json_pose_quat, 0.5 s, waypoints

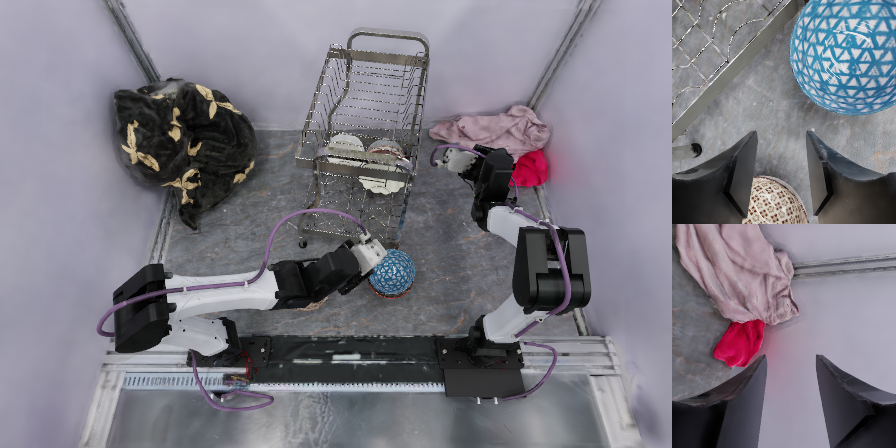R 472 -385 181, 94 -21 -26, 20 -27 94, 40. L 180 2 127, 60 -53 -60, -77 -59 -24, 40. Camera -168 16 955, 49 3 -87, 1 -100 -3
{"right": {"position": [0.472, -0.385, 0.181], "rotation": [0.429, 0.672, 0.424, 0.429], "gripper": 0.040}, "left": {"position": [0.180, 0.002, 0.127], "rotation": [0.092, 0.778, -0.441, 0.438], "gripper": 0.040}}

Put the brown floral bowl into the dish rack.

{"right": {"rotation": [0.430, 0.672, 0.424, 0.430]}, "left": {"position": [0.176, 0.019, 0.129], "rotation": [-0.032, 0.601, -0.727, 0.331]}}
